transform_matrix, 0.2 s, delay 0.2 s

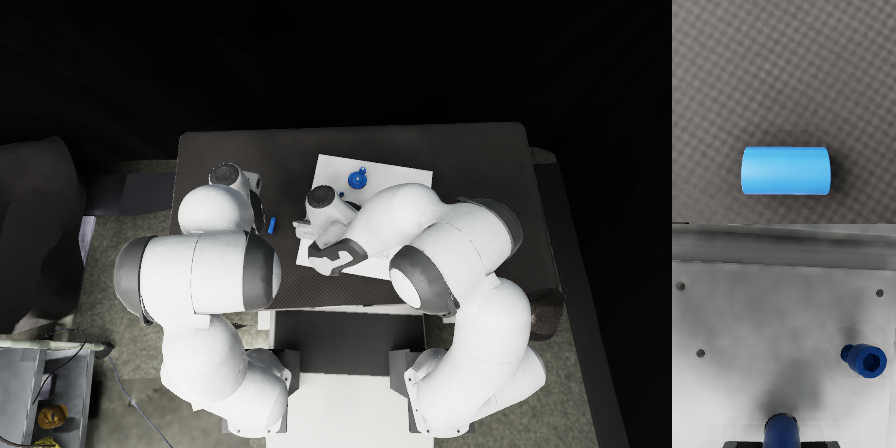R 379 44 40, -11 -9 -99, -16 -98 10, 15. L 440 285 89, 0 0 -100, 98 -18 0, 76. Camera 48 29 1173, 32 0 -95, 0 -100 0
right matrix: 0.982 -0.156 -0.108 0.379 -0.166 -0.982 -0.086 0.044 -0.093 0.102 -0.990 0.040; gripper: 0.015
left matrix: 0.184 0.983 -0.004 0.440 0.983 -0.184 -0.004 0.285 -0.004 -0.003 -1.000 0.089; gripper: 0.076

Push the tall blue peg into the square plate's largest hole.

right matrix: 0.986 -0.169 -0.009 0.375 -0.169 -0.985 -0.010 0.041 -0.007 0.011 -1.000 0.031; gripper: 0.000
left matrix: 0.184 0.983 -0.004 0.441 0.983 -0.184 -0.004 0.288 -0.005 -0.003 -1.000 0.071; gripper: 0.078
